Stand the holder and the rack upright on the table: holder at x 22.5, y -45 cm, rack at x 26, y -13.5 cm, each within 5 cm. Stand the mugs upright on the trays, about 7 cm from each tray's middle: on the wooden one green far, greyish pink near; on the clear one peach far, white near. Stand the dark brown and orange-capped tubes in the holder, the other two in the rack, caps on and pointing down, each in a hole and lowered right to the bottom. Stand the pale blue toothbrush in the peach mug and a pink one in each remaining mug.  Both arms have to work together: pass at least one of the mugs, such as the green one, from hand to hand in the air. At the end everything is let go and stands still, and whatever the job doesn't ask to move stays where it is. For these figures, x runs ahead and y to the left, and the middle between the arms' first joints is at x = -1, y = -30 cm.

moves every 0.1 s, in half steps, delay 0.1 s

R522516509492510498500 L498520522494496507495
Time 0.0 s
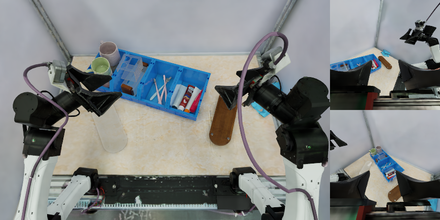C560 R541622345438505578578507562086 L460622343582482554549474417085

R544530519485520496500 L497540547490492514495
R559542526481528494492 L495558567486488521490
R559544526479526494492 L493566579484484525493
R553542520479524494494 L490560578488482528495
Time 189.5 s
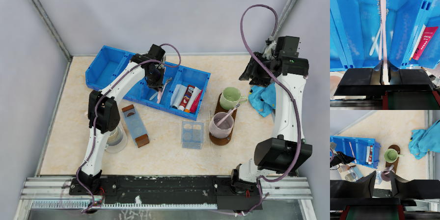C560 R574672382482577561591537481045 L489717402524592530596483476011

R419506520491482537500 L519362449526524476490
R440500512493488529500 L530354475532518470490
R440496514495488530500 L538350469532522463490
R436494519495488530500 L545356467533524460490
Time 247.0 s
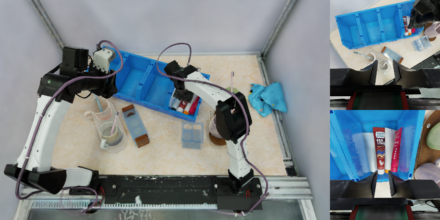C560 R518720389520590538590497457036 L446662369538570561585500448048

R493532508494496507500
R496534507493496504500
R496530505493496504500
R496526505493496504500
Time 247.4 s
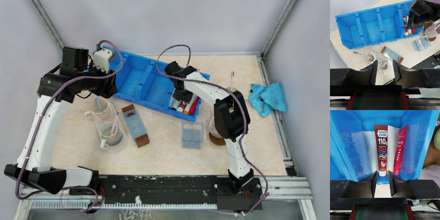C560 R517724390518592536591499458036 L446662369538570561585499448048

R496526505494496505500
R496524505495496503500
R498518508497496503500
R501514504
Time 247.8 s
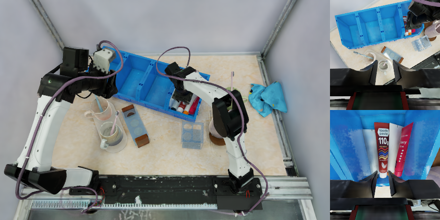C560 R517727390517593534591499458036 L446663369538570561585499448048

R501510504
R501508502
R501508502
R502508501
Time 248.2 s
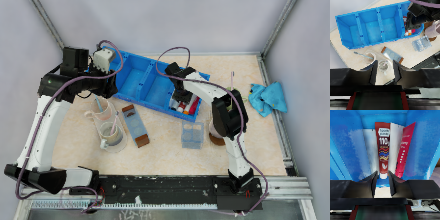C560 R516728391516593534591499458036 L446663369538570561585500448048

R504508501
R502506499
R500504500
hold
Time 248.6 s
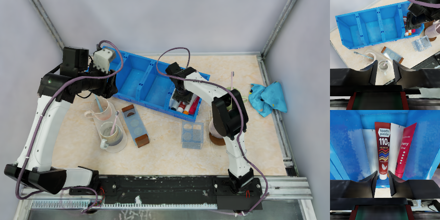C560 R517729391515593533591499459036 L446663369538570561585500448048

hold
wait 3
R499516496
R500536494
R500546492
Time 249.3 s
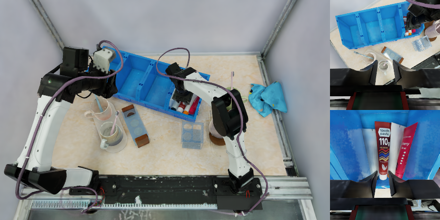C560 R517730390515593533591499460036 L446663369537570561586500448048

R497542497
R496536501
R499542498
R502538494
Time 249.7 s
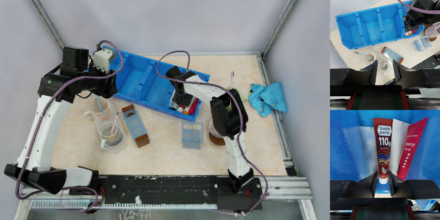C560 R517734391514593534592501460035 L446663369537570561586500448048

R504540493
R505544491
R505548491495500496500
R503544490495500496500
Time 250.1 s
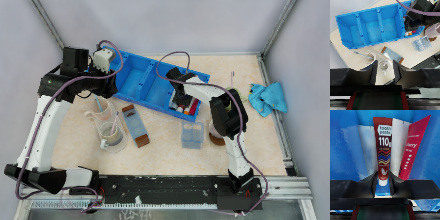C560 R517736391514593535592502460035 L446663369537570561586500448048

R502546492495500496500
R502550492495500496500
R502552492495500496500
R502550492495500496500
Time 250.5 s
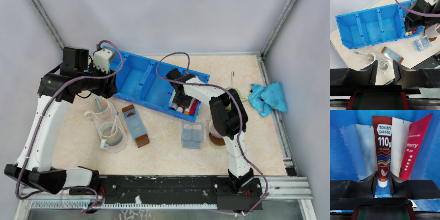C560 R517737391514593535592502460034 L446663369537570561586500448048

R502548492495500496500
R502546492495500496500
R502544492495502496500
R502542492494502498494
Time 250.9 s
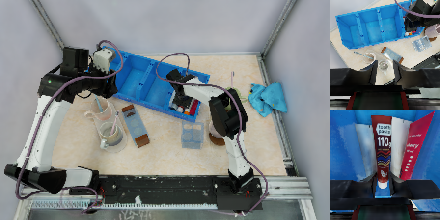C560 R517738391514593535592501460034 L446663369537570561586500448048

R502540492494502498494
R502540492494502498492
R502540492494502498490
R502540492494500498490
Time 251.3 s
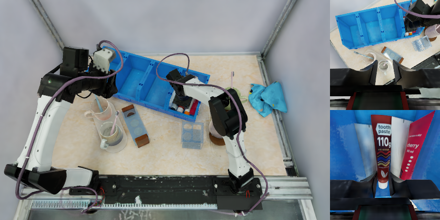C560 R517738391514593535592501460033 L446663369537570561586500448048

R502540492494502498490
R502540492494502498490
R500540492494502498490
R502540492494502498490
R502540492494502498490
R502540492494500498490
R500540492494500498490
R502540492494502498490
R502540492494502498490
R502540492494502498490
R500540492494502498490
R502540492494502498490
R502518492494502498490
R502496492494502498490
R500474492494502498490
R500450492494500498490
R502422494502500494490
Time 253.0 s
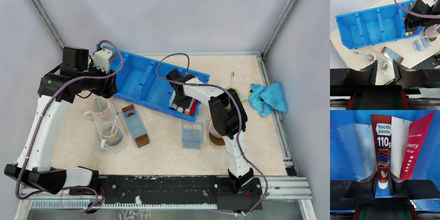C560 R517738391514593534592500460033 L446663369537570561586500448048

R503394497510502493490
R505378497519502491490
R508358500528502489490
R512340503535502487490
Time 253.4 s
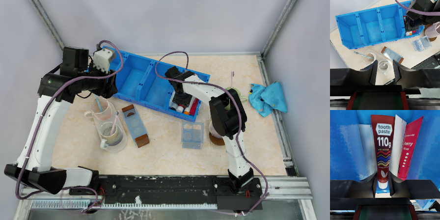C560 R517733389516593533592498461033 L446663369537570561586500448048

R514330508541504489490
R514360515536506492490
R513372506538498492490
R510380501542492491490
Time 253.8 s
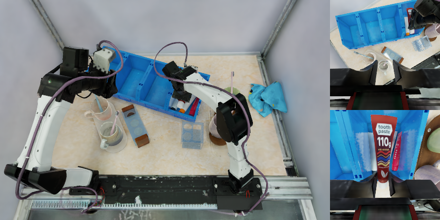C560 R517717389519588543593498463033 L446663369537570561586500448048

R505392491548480491490
R498400487554470493490
R492412491557464496490
R487418502559462498490
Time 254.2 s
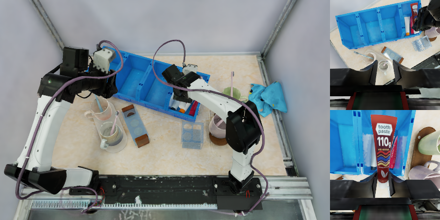C560 R518710384517581556596498473033 L446663369537570561586500448048

R481418509560462501490
R478416512562462503490
R474410511563460506490
R472408511562460508490
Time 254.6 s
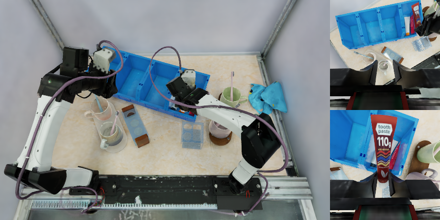C560 R517708379505570571600498495033 L446663369537570561586500448048

R470404510562460508490
R467402507562458510490
R462404501561456512490 L525496501495506494500
R459404496559454513490 L550494500491514489500
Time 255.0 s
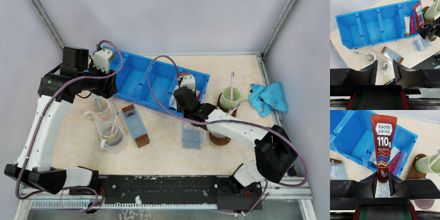C560 R517704377490555583599495515033 L446663369537570561586500448048

R457402496558456515490 L579490502486522483500
R457402498556456514490 L598484500483528478500
R459404498549464517490 L587482494485524479500
R461406497547464516490 L591480489484526477500
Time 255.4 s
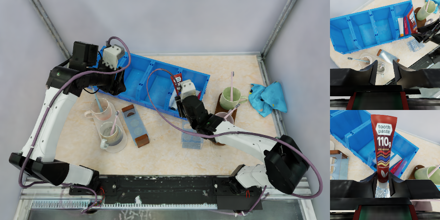C560 R515702374473541587594490534033 L455663372546570554581493441048

R462406493547464516490 L591480487483526474500
R467410490545466517490 L585478487484526477500
R468410489546466515490 L589480487482526476500
R468408489545466517490 L587480486484526477500
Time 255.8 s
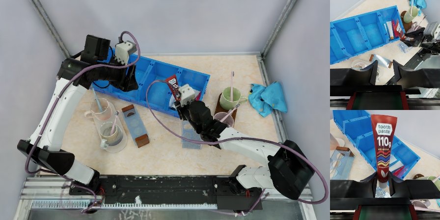C560 R512699372459531586587485547033 L467662373557569545573482434048

R472408490545468517490 L586478485484526477500
R478412496539476518490 L563482485487520482500
R480412496536478519490 L552482486488518484500
R482414497534480518490 L544480484490516485500
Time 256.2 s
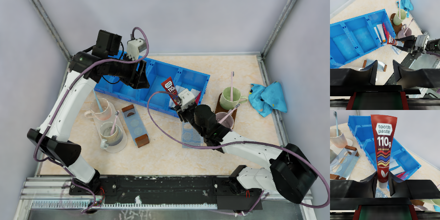C560 R510697370448523582580480556033 L478661373566567535565472429048

R485418494532482518490 L546480484492516485500
R487422494530484517490 L544484484491516487500
R487422496528486517490 L537484486491514489500
R488424497528488519490 L535484487493514490500
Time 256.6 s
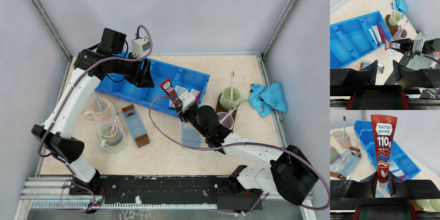C560 R508695369442518579576477561033 L483660373570565530561468427048

R490426497526488518490 L531484486493512490500
R491426495526490518490 L530486484493512490500
R491426495527490516490 L530486484493512490500
R490426497524492517490 L523486486494512492500
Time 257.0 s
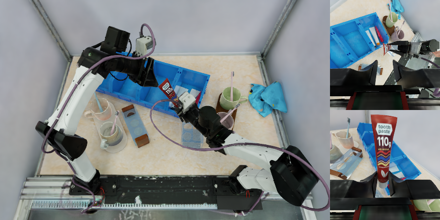C560 R508695368438515577573475563033 L486660373573563527558465426048

R492428498522494517490 L518486487496510493500
R494430500522496517490 L513486485496508493500
R496432501520496516490 L511488484495508494500
R496432501520496518490 L511488484495508494500
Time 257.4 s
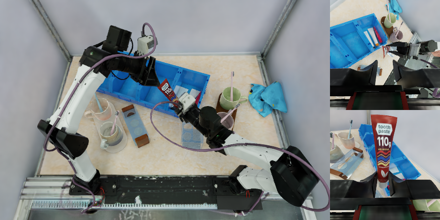C560 R507694368437514576572474564033 L488659373574562525556463426048

R496436501518498518490 L508488486497506495500
R498450501515498513490 L508490488497506497500
R498472501508500509490 L505496489
R498488501 L502496492
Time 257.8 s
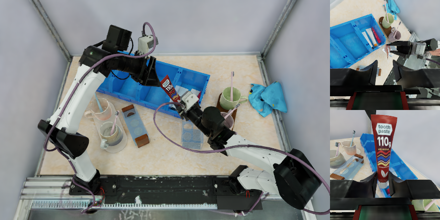C560 R507686368435504576573474563033 L489658372576561523554462425048

L501502498
hold
R499504502
R499504502
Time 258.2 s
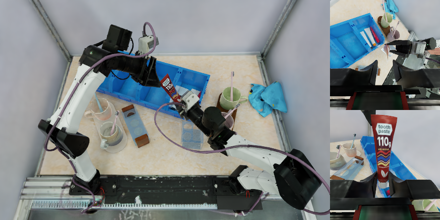C560 R507685368435502576573474563033 L489658371576561521553460425048

R499504502
R499504502
hold
R499504502
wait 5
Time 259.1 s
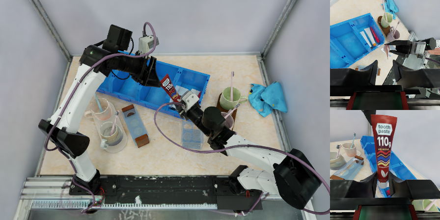C560 R507685368435502576573474563033 L489658371576561521553460425048

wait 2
L513510504501498498500
L528522504501494498500
L538530507499494498500
L540534507498492499500
L530518511503490497500
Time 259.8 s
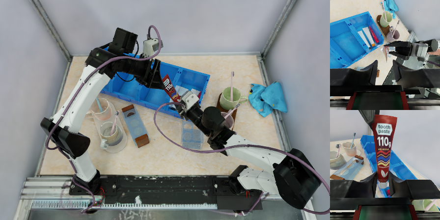C560 R507686368435503576573474563033 L493662371576562520553459426048

L525516514505490497500
L519518512502490499500
R500496500 L516512511504490499500
L512508510504492499500
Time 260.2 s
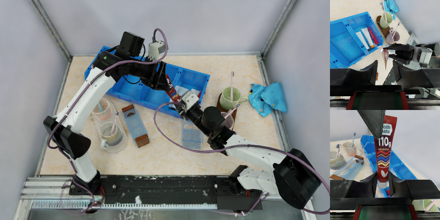C560 R507686368435503576573474563033 L497665372576561521554458427048

L512512508502492499500
L510512507502492499500
L510512507502492501500
L507508506502494501500
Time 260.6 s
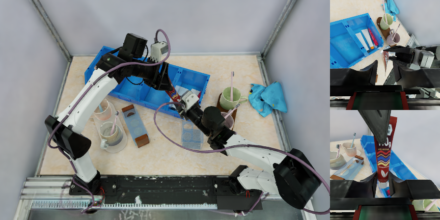C560 R507686368435503576573474563033 L499666372576561523555458428048

L503502505504496499500
L500504506
L498504506
L497506503502496501460
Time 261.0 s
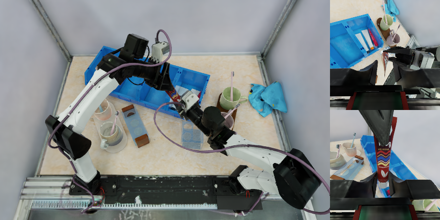C560 R507686368435503576573474563033 L500666372576560523555458428048

L497506503502496501460
L498502501502496501462
L498496499502498501485
R498494499 L496494499502498501485
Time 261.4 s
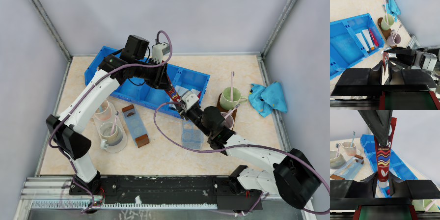C560 R507686368435504576573474563033 L500668373576561524556458429015

R498492499 L496492499502498501485
R498492499 L496492499
R498492499 L496492499
R498494499 L496494499
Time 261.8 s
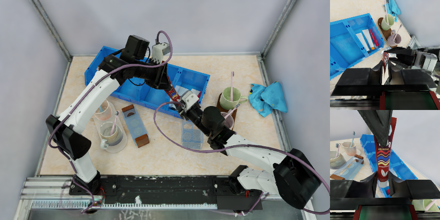C560 R507686368435504576573474563033 L500668373575561524557459429015

R500494500 L496494499
R500494500 L498496499
hold
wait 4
R500498500502500501526
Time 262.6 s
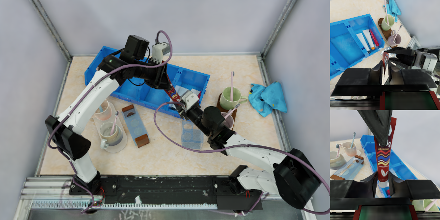C560 R507686368435503576573474563033 L500667373575561525557459429015

R500498500502500501526
R500500500500500500522
R501514498 L502496499
R501524498494500492500 L502494499
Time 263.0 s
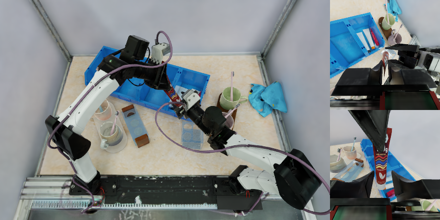C560 R507682369435498576574474562057 L500668373574562525558459429015

R501526498494500492500 L502494501
R502526499494500492500 L502494501
R502526499493500494500 L502494501
R502524499493500494500 L504494499
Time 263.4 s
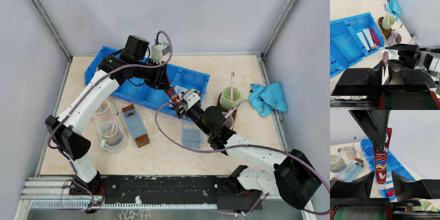C560 R507683369435499576574474562057 L500668373574562525558459429015

R519514476495500494500 L504494499
R536504456 L504494499
R560492445494504498500 L502494501
R576492445492510500500 L502494501
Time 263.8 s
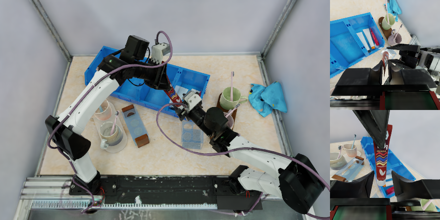C560 R509682366435500576573474563057 L500668373574562525558459429015

R558514465488510497500 L502496501
R564538488475518493500 L502496499
R575550507464526494500
R565550513466524494500
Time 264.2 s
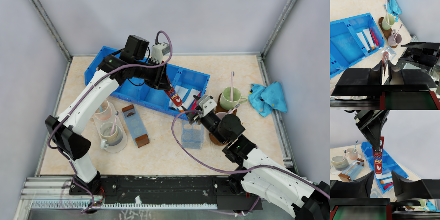C560 R518675359438498578576475560057 L500667373574562525558459429014

R572522511468528501500 L496498507
R574494509473530507500 L492498514
R568490510477528508500 L490500514
R578492512475532507500 L507514498508508509490
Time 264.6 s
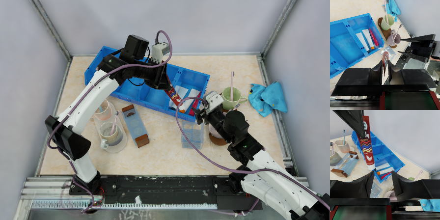C560 R529679361449510585583481552057 L500666373575561525557459429014

R580500511471534508500 L523532480513514518490
R572504511473530507500 L526536474515516521490
R575498507472532509496 L538548463518518530490
R577498506471532508500 L539558459521518535490
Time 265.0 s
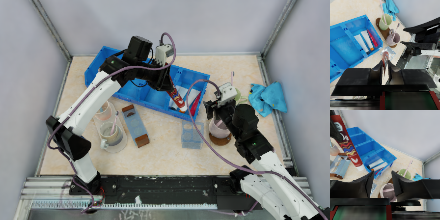C560 R541676363463518591591487540057 L504666369576561523553463423014

R567498505472528509500 L527558471519512535490
R573494507474528509500 L532566470520514539490
R571504506470528510500 L531572474521512542490
R561508505472524509500 L526572483518510539490
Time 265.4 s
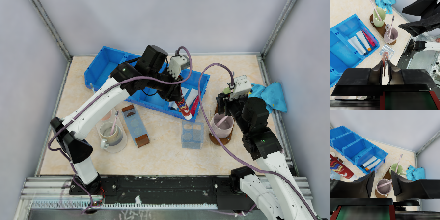C560 R554672364478525594597492525054 L511669360572566521547476415014

R565502506472526511500 L530578475519512541490
R565498505472526511500 L531580472523514544490
R561498505476524512500 L526570481522510540490
R567496507476526512500 L512560493515506534490
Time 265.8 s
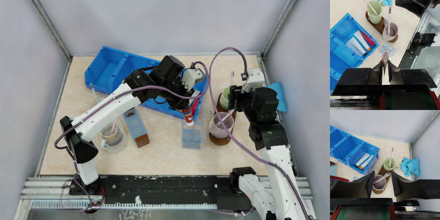C560 R565671366492537593599496510054 L518674353566573521541489409014

R565500505474526511500 L495548511511500526490
R560498503476524510500 L483540522508496521490
R565490505478526510495 L483536524507494519490
R568494503476528512495 L486536521505496518490
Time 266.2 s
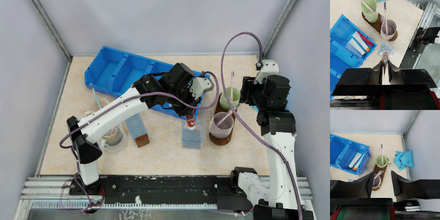C560 R577670368504547588600498496053 L521676350562575521537495407014

R562498503478526510500 L486536519503496518490
R563498504478528510500 L489534518502496515490
R560500501478526510500 L490528512501496511490
R564496502478528510500 L493514508500498506490
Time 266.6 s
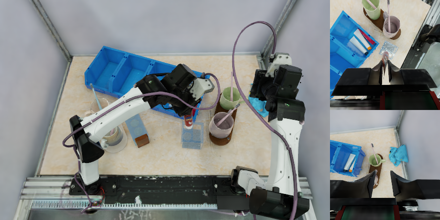C560 R587668369514556582599500484049 L520680352558578523539499408014

R546498501485522508500 L495504503
R534504497485518508500
R531504494488518507500
R538498499488520505500
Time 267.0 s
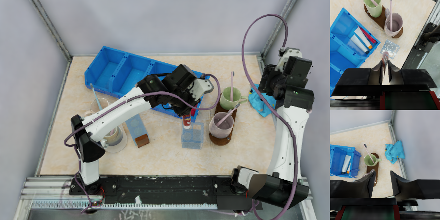C560 R593667370519563576597500475049 L519681353556579524539500408014

R537500501490518505500
R532502499491516504500
R528502498493516504500
R525502499493514504500
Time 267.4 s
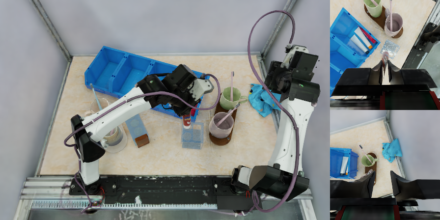C560 R598666371523566572595500470049 L519681353556579524539500408014

R527500500493516504500
R527500500494516505500
R521502498495512503500
R513504498497510503500
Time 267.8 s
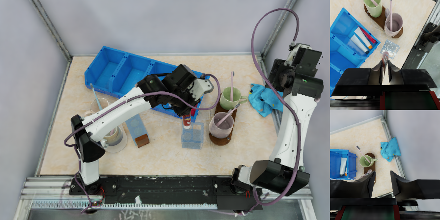C560 R601665371525568569594500466049 L519681353556579524539500408014

R511504497498508501500
R509502498499508502500
R510502501499508502500
R510502501499508502500
R508502500499508502500
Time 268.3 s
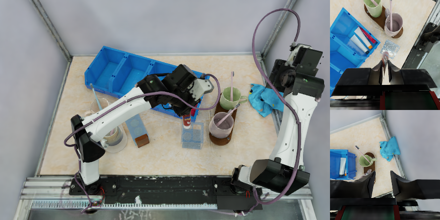C560 R601665370525569568594500465049 L519681353556579524539500408014

R506502500
hold
hold
hold
